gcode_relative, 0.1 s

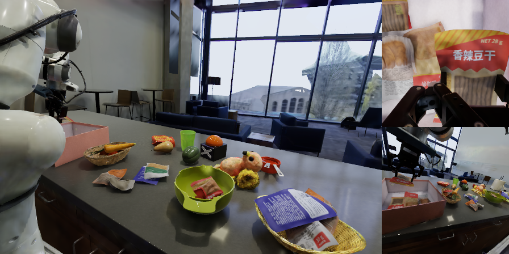R 442 570 166, -3 23 -97, 0 97 23, 62. Camera -127 -444 382, 89 39 -23, 41 -91 4

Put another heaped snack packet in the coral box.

G91 G1 X0.6 Y2.8 Z-7.5 A0.0 B-0.1 C0.6 S60.8
